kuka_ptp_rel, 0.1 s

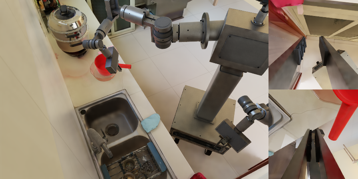R joints -8 -29 7 -104 104 104 78, 256 -734 153, -27 28 -92, -94 -31 18, 6. L joints 43 109 -52 -76 -3 106 -24, 552 28 100, 34 -25 -91, -57 -82 1, 24. Torso joints 35. Base. Camera 1120 -268 1228, -55 -22 -80, -38 93 0

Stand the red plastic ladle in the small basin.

R: PTP_REL {A1 -1.57, A2 -3.14, A3 0.80, A4 0.17, A5 -0.44, A6 0.36, A7 -1.90}
R: GRIP(5.7)
L: GRIP(23.9)
SET_base({forward 0.0, left 0.0, turn_left -0.09})
